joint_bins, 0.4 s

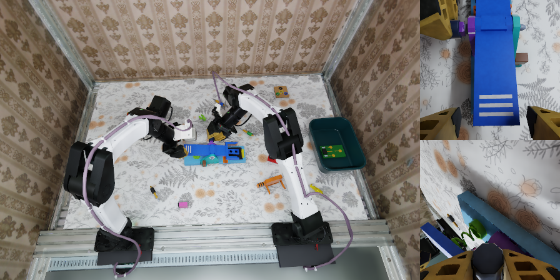R joints 21 141 116 -70 -49 12, 371 -9 65, -35 68 -65, 1 -69 -72, 21. L joints -24 101 72 -46 31 64, 313 92 109, 1 -55 -83, -100 -2 0, 55. Camera -138 -9 939, 49 1 -87, -3 -100 -2

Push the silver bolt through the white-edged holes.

129 122 117 133 127 131 51 128 128 128 128 128 128 152
